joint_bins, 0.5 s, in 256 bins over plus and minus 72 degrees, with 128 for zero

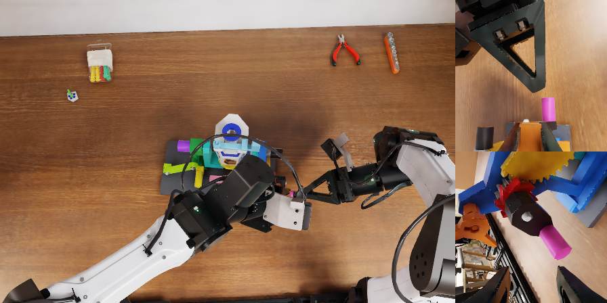R joints -11 97 56 -74 -58 -46, 235 -151 136, -5 87 -48, 31 -45 -84, 35. L joints -53 80 56 -18 11 51, 219 -88 189, 28 -69 -66, -87 11 -49, 13. Camera 33 35 906, 36 -2 -93, -4 -100 1

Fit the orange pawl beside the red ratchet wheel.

128 128 128 128 128 128 97 128 128 128 128 128 128 0
